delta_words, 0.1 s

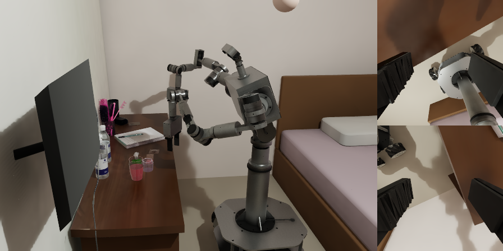R -86 705 2243, -7 99 13, -94 -11 33, 72. L -86 755 1730, 1 100 1, 42 -1 91, 72. Base. Camera 848, 0 34 94, 100 0 0

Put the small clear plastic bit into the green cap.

R tipaway 0 L right 0 close 1 B510502500
